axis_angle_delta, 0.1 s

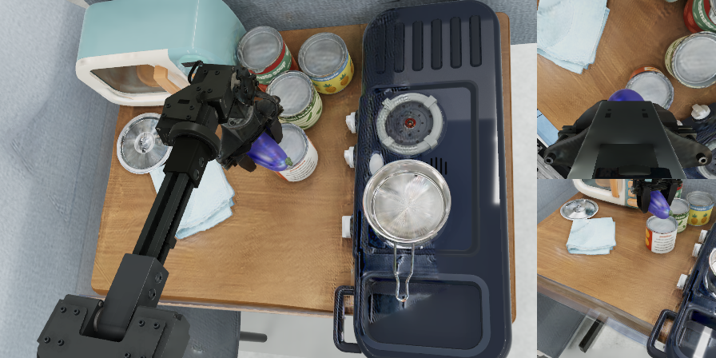R 373 -15 114, -6 8 -100, 78 -62 -9, 36. Camera 146 -253 742, 27 32 -91, 8 -95 -31

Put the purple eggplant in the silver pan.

position: -1.0 -3.8 0.3; rotation: -0.48 -0.69 -0.55 1.8; gripper: 0.0
